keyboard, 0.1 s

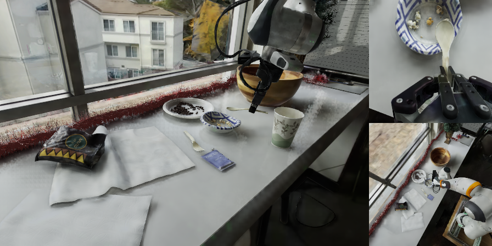R 252 295 717, -20 98 9, 39 -1 92, 10. Camera 384, 2 45 89, 100 -3 0

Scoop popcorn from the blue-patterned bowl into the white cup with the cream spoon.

> f1 x10
